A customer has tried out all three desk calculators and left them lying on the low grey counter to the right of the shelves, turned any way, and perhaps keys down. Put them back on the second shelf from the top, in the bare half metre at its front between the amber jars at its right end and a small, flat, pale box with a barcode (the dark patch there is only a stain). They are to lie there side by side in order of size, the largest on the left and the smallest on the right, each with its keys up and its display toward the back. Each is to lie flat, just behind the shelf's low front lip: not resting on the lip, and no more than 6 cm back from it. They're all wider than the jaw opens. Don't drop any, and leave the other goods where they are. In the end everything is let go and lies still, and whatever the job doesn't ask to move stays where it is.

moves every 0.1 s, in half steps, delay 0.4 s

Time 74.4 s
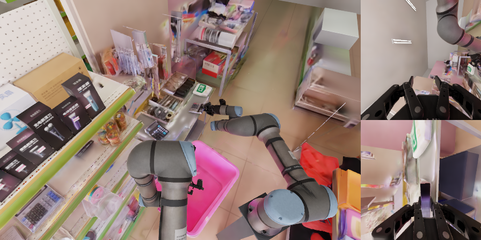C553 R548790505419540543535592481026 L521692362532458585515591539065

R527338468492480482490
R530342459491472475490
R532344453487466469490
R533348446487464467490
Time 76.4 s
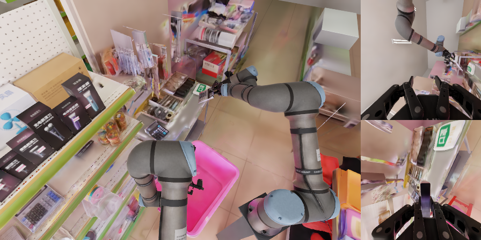C553 R558734490428569510568573490026 L521692362532458585515591539065

R490498491499494499490
R478492477497486497490
R464484459498476496490
R451474441498468493490
R439462422498458493490
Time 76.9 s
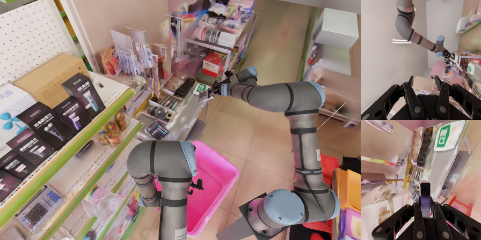C553 R558734490428568511568573490026 L521692362532458585515591539065

R429456399497450492490
R423448377495442493490
R419438357494434495490
R419426338493428499490
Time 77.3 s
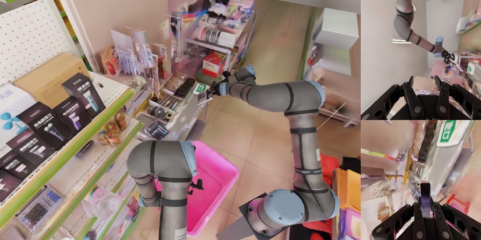C553 R554732485429570503570571497026 L521692362532458585515591539065

R421416321493424502490
R426404306490420505490
R432396293489420509490
R442386286488420513490
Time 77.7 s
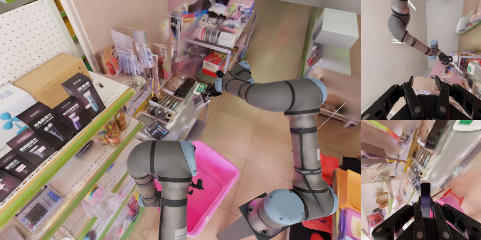C553 R544726471432572484571569513026 L521692362532458585515591539065

R452380281485420516490
R463374281485422519490
R473370285484426520490
R482370293482432522490
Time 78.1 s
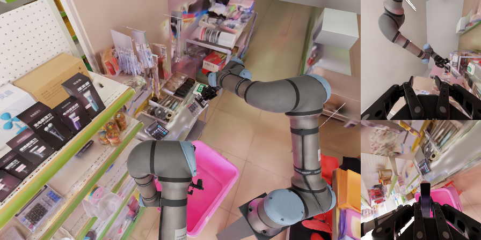C553 R535714447440570460562572532026 L521692362532458585515591539065

R492372305481438523490
R499380322481444523490
R502390341482452522490
R505404365484460520490
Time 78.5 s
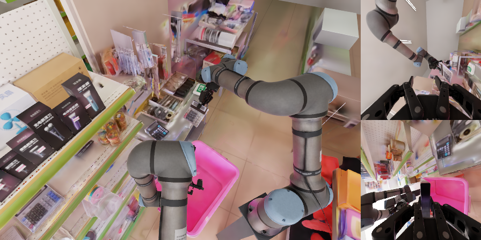C553 R531699422451562439544578545026 L521692362532458585515591539065

R507420392486468515490
R507440422489478512490
R505460450493486507490
R503476470496492504490
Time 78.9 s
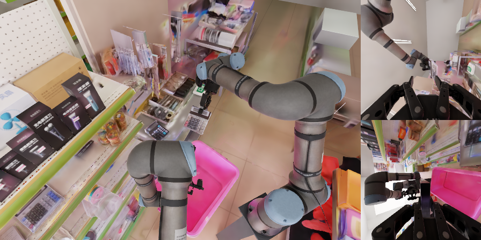C553 R530686401462553424526585546026 L521692362532458585515591539065

R502488483
R502494491
R501496496
hold
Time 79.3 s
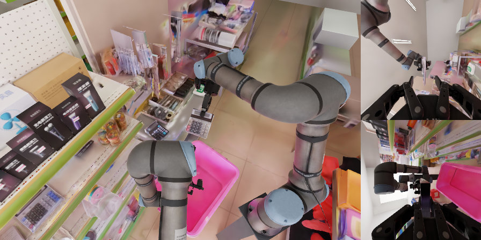C553 R531679392466548419518588545026 L521692362532458585515591539065

hold
hold
hold
hold
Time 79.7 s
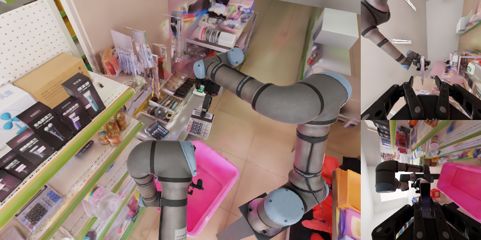C553 R531678391467548419517588545026 L521692362532458585515591539065

L503494511500502500486
L508490521499502501486
L510484531497502500486
L511478535
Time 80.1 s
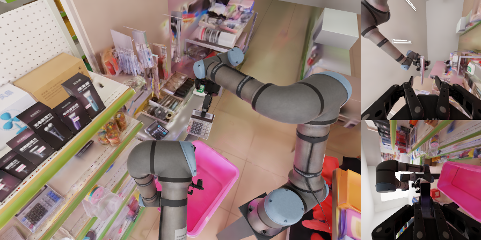C553 R531678391467547419517588544026 L521692362532458585515591539065

L513478536496500502495
L514478535
L513480531
L512480528497500503485
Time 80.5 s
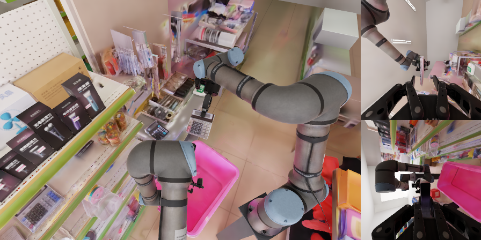C553 R531678391467548419517588545026 L521691364532459585515591538051

L509482525499500501485
L509484522499500501485
L509484522
L508486521499500501494
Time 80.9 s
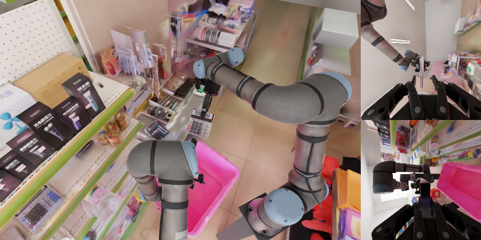C553 R531678391467548419517588545026 L523689368533461586514592537051

L508486518
L506488517
L506488514
L506490514497500500500
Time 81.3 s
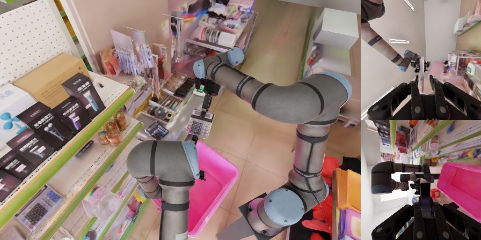C553 R531678391467548419517588545026 L524687371533462586514592536036

L506490511
L505492510
L505492510
L505492507
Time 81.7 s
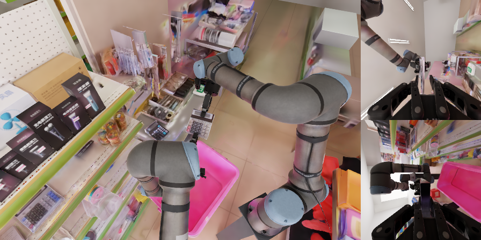C553 R531678391467548419517588545026 L524686373533462587513593535036

L505492507
L505492507
L505492507
L505492507
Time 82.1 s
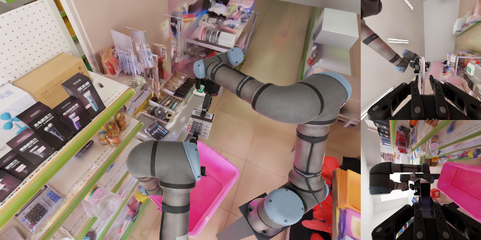C553 R531678391467548419517588545026 L525686374533463587513593534036

L505492507
L503494506
L503494506
L503494506499500501500
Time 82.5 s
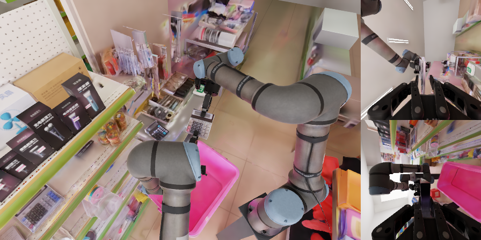C553 R531678391467548419517588545026 L525685375533463587513593534036

L503494506
L503494503499500501490
L501496501499500501490
L503496500500500500464
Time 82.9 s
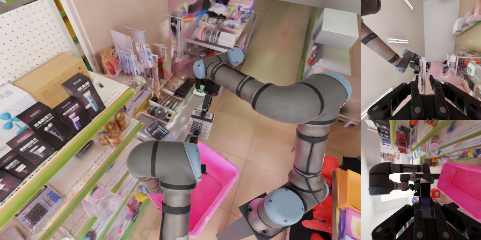C553 R531678391467548419517588545026 L525685376533463587513593534036

L501498499500500500464
L501498499500500500471
L501498499500500500475
L501500499500500500485
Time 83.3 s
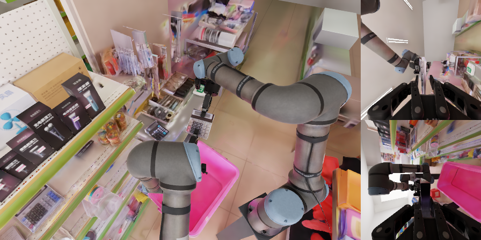C553 R531678391467548419517588545026 L525684377533464587513593533029

L500500500500500500491
L500500500500500500491
L500500500501500501491
R500502500500500500535
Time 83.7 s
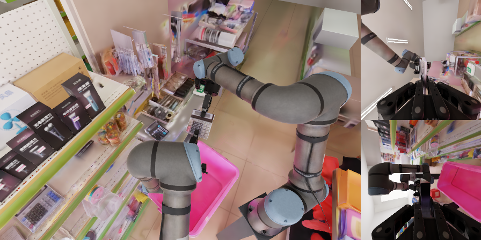C553 R531678391467548419517588544026 L526684377533464587513593533010

R500502500500500500535
R500502500500500500535
R500500500500500500535
R500500500500500500528
R500500500500500500512
